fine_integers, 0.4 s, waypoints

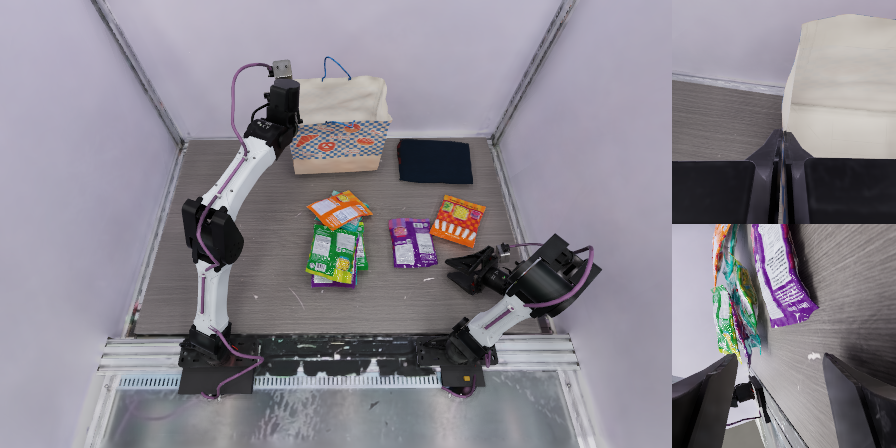R 217 -326 49, 69 64 -34, -20 -28 -94, 65. L 589 138 296, 93 15 -33, 16 -99 -2, 2. Camera -165 -12 972, 50 1 -87, 0 -100 -2
21727,-32558,4884,-18278,7194,-5900,6480,58902,13775,29600,-24685,-1779,-17584,245

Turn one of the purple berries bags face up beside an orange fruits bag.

21688,-32586,4803,-18344,7251,-5821,6522,59206,13886,28904,-24778,-1815,-17462,0
